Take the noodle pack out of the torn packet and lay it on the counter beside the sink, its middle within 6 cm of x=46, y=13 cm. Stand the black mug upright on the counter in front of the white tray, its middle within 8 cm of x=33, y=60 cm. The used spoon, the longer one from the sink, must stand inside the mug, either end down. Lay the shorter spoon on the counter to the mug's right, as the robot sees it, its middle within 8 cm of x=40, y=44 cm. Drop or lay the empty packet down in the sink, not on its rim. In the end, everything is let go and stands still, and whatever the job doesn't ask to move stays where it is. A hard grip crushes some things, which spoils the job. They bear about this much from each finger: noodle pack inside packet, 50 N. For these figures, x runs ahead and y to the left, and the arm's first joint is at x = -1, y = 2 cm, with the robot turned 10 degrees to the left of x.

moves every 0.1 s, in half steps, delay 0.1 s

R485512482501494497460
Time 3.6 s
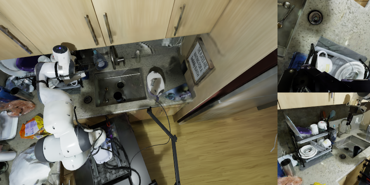C569 R374730363474596495422476443090e425652251

R469526464503486495460
R454538446504480492460
R448544435507476489463
R449546431509474489472
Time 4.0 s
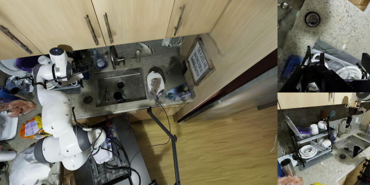C569 R369734358476597493425477438063e424652251

R467530446508482493482
R469530447508482493491
R469532445510480492500
R461538435510478492500
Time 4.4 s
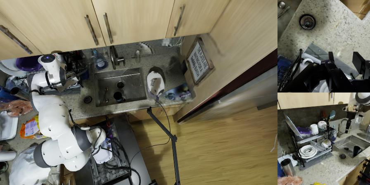C569 R361741350482598493432482429040e424653248

R467530446508482493500
R466532444508480493500
R464534445510480492500
R458538438510478492500
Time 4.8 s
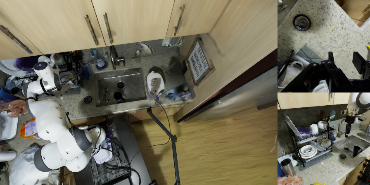C569 R354746341487599493439487422040e424653247

R467530448508482493500
R467532446508482493500
R465532446508482493500
R458538438509480490500
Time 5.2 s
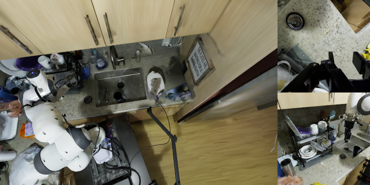C569 R347752333492599494448490415040e424653246

R466530450508484493500
R464534451508484493500
R462536450508482493500
R456542445509480490500
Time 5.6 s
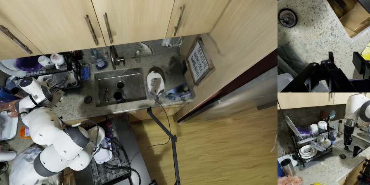C569 R342756325495600496456494411040e423653246

R464536455508484491500
R459538455508484491500
R457540453508482491500
R450544447508480491500
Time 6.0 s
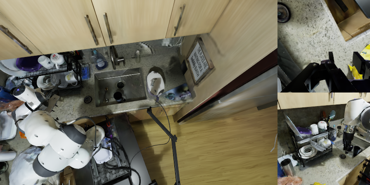C569 R335762316501600499466499406040e420652247

R460536457506484492500
R459538455506484492500
R455538454508482491500
R449542448508480491500
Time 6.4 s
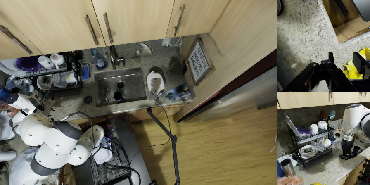C569 R328768308505600501476502403040e416652249

R454534457506484494500
R451534455506484494500
R447534457506482492500
R440540448506480492500
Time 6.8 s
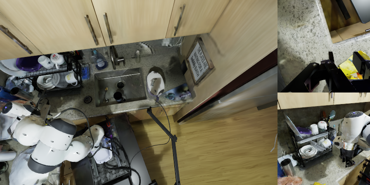C569 R322774300509600505487506401040e411652252

R448532459504484492500
R445536457504484492500
R443536456506482492500
R436540448506480492500
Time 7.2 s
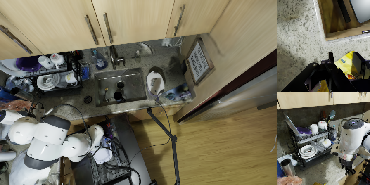C569 R317779293512599507496508400040e405653255

R445534455504484494500
R444536453504484492500
R442538454506482492500
R438542447506480492500
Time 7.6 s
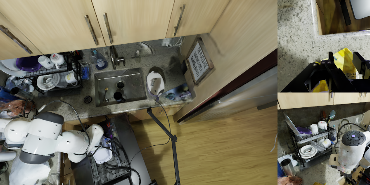C569 R309785285515598512509510401040e396655260

R449534456504486492500
R449534456504486492500
R453530461505486490500
R456528462505486490500
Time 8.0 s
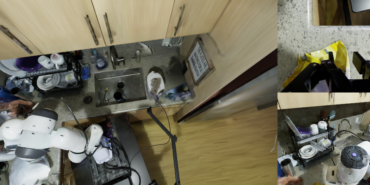C569 R302790278516598514518511402040e389657263

R464520470504490492500
R468518475504492492500
R475514481504494492500
R476510485506496494500
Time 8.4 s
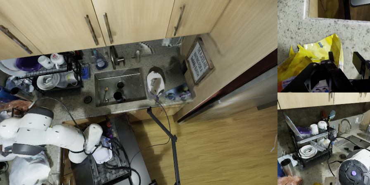C569 R297794272518597516525512404040e382660266

R478508486504496494500
R483506487504496494500
R487504492505498496500
R487504494505498496500
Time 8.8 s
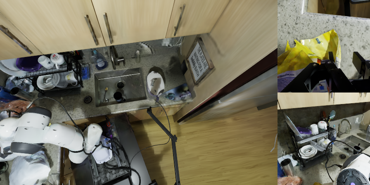C569 R295796270519597517528512405040e379662267

R489504493505498496500
R489504491505498496500
R491502492505500496500
R492498496505500496500
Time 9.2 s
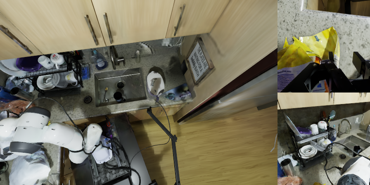C569 R293798268520596518530512405040e377664267

R496496501
R497496503
R497494503
R499496503
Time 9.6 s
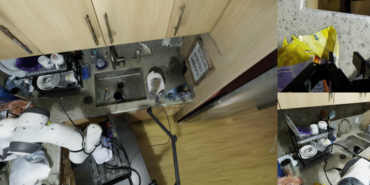C569 R293798268520596519530512406040e376664267

R499496503
hold
hold
hold
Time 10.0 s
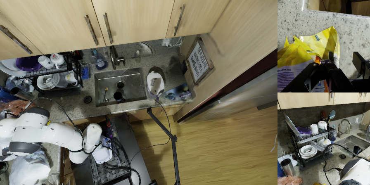C569 R293797268521596520530513406040e375664267

hold
hold
R504524501
R508550499500496500500
R513572500
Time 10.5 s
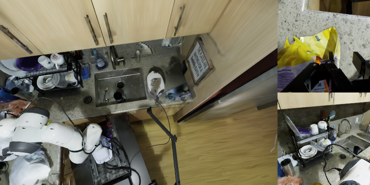C569 R293798268521595521530514406040e374665267

R515586499
R516586503
R515576506
R510556505
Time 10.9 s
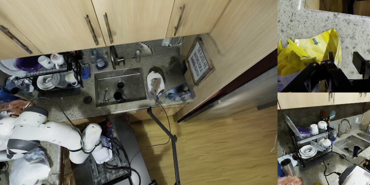C569 R295811270523595522532514406040e369669270

R510544503
R506536500
R506530500
R508526497
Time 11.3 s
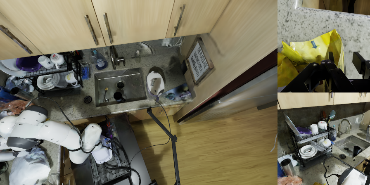C569 R296817271523595522532514406040e366672271

R508524497
R506518498
R506516498
R506518498
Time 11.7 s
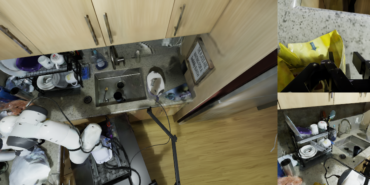C569 R297820272523595522532514406040e365673272

R506518498
R507514496
R504510494
R504506494
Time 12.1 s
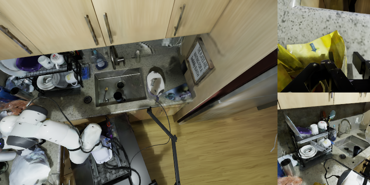C569 R297822272523595522532514406040e364674273

R504504492
R504502492
R504502494
R505500496
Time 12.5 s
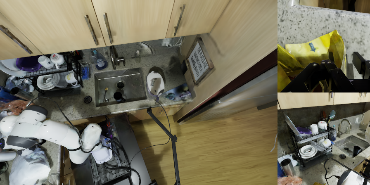C569 R297822271522595521532513406040e364674273

R504498499
R503496501
R503492501
R501492502
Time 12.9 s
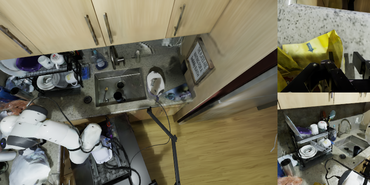C569 R298823271521596520532513406040e364674273

R501492502
R501496502
hold
hold
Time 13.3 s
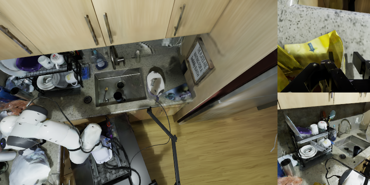C569 R298822271521596521532514406040e364674272

hold
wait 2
R499500498500500500460
R499500498500498500460
R499500498500500500463
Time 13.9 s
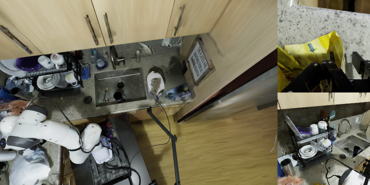C569 R298822271521596521532514406028e365673272

R500500500500500500472
R500500500500500500481
R500500500500500500490
R500500500500500500490
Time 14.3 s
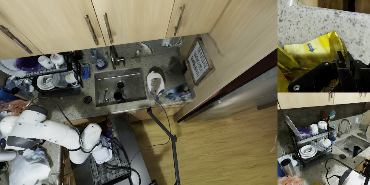C569 R298822271521596521532514406010e365673272

R500500500500500500490
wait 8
R502480506
R505460509500498500491
R522456535498490501491
R540456556498484501491
R542466555497486499491
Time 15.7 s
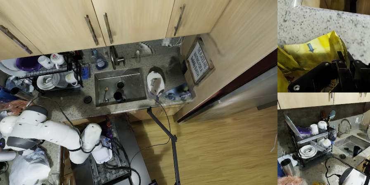C569 R299819274520596522535514407010e367671272

R549476564496484501491
R550484567496480501491
R545490563497480503491
R548490568497480503491
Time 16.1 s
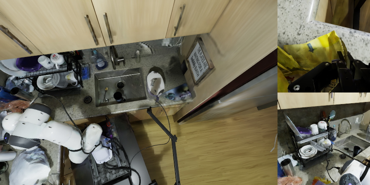C569 R306817284518596523541514410010e373667273

R550488572497478503491
R543488566497480503491
R546488569497478503491
R549488570497474505491
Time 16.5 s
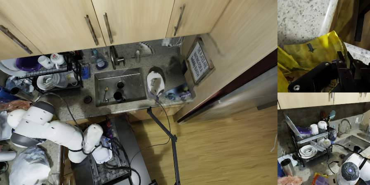C569 R313817294516596523548513413010e378665275

R544488561497476505491
R551488563496474506491
R555490564496472506491
R551490557496474506491
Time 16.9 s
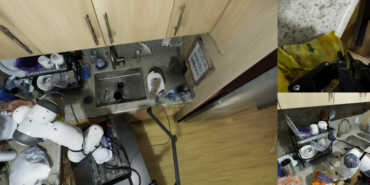C569 R319817302512597523557513418010e382663277

R558492559494472506491
R564492557492468507491
R557492550494470506491
R562492553492468507491
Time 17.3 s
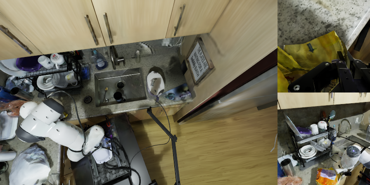C569 R330818311506598520568511427010e388661279

R564494552492466507491
R558494548492468507491
R563494550492466509491
R566496552492464509491
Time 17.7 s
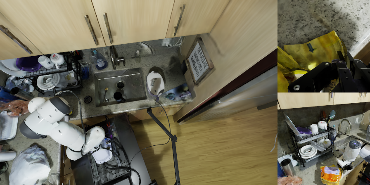C569 R338819317502599516576510436010e392661282

R558494548494468508491
R558494548494470508491
R551494544494472508491
R543494538494474508491
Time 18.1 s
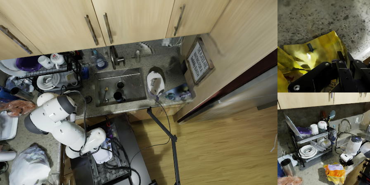C569 R348819324496599512585510448010e397660285

R531494530496480506491
R523494524497482505491
R518496521497484505491
R513496521497486505491
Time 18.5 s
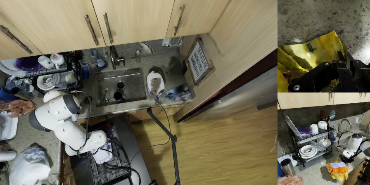C569 R355820328493599509590510457010e402660288

R513496519497488505491
R511496520497490505491
R505498515497492505491
R505498515497494505491
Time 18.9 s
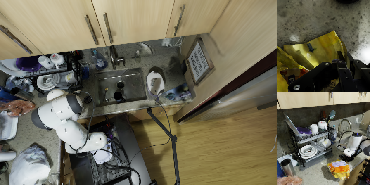C569 R357819330492599507591510460010e405660289

R505500515497492505491
R505500515497492505491
R502502512499494504491
R497502510
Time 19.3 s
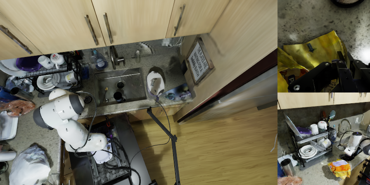C569 R359819331491599506592510463010e407660289

R492502509
R491500510
R491500510
R492500509
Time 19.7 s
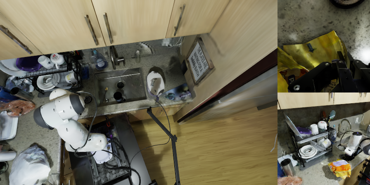C569 R359819331491599506593511464009e407660289

R494500508
R494500506
R496500506
R497500503
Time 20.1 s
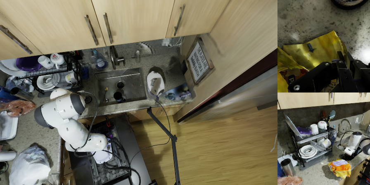C569 R359819332490599506593512464009e407661290

hold
hold
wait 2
R497502499492500501491
R496502499484500503491
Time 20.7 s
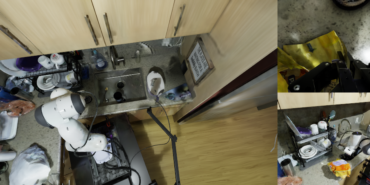C569 R358819332489599506593512464009e408661291

R498504501480500505491
R501506502479500505491
R501506502479500505491
R498504501479498505491
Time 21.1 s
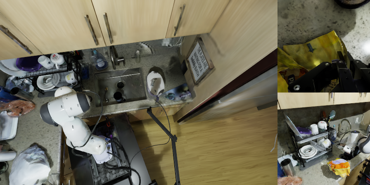C569 R358819332486599498592512463009e414662293

R496502501479498505491
R496502501479498505491
R498502501479498505491
R498500501479498505491
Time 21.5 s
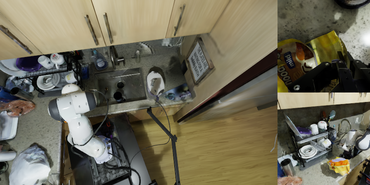C569 R358819333483598488592511461009e421664298

R498500501478498503491
R498500501478498503491
R497500499478498503491
R497500499479498505491
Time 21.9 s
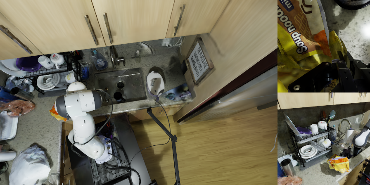C569 R358819334481596480591510461009e426667301

R497496486480498505491
R493494473482498504491
R492492465485498501491
R494492464489498499491
